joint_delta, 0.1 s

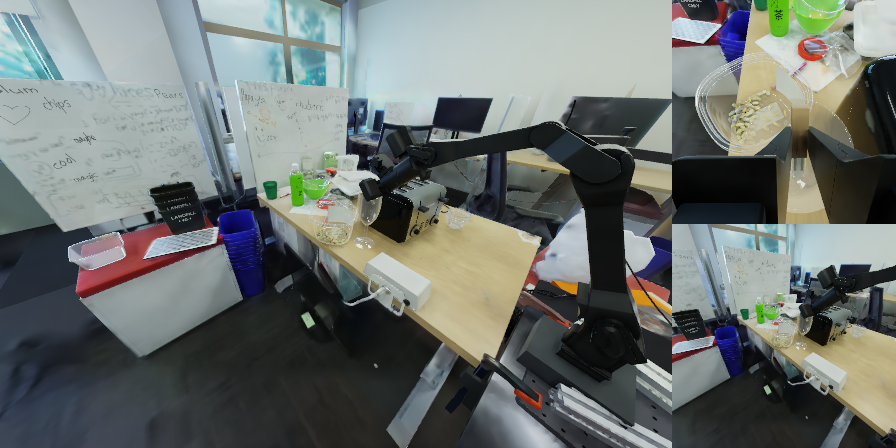R joints 5 118 98 -22 0 1, 572 47 208, 74 6 -67, 7 -100 0, 9. Camera 140 520 476, 67 -52 -53, -60 -80 2

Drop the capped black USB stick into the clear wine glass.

R500501494507500500521
